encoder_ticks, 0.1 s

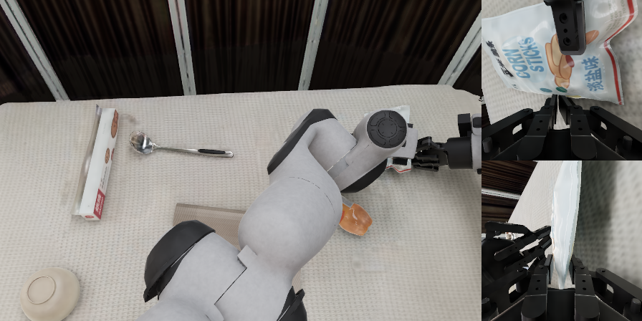R joints -50 53 21 -93 46 114 -97, 611 -414 43, 28 83 -49, -6 -49 -87, 21. L joints -47 72 7 -54 9 153 7, 656 -338 28, 45 -20 -87, -85 21 -48, 7. Camera 123 5 878, 51 -3 -86, -5 -100 0
1483,2652,2286,990,2572,3346,941,21,1516,2865,2126,1429,2148,3791,2129,7

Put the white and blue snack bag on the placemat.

1486,2660,2290,1005,2574,3334,945,16,1517,2863,2125,1422,2147,3794,2131,7
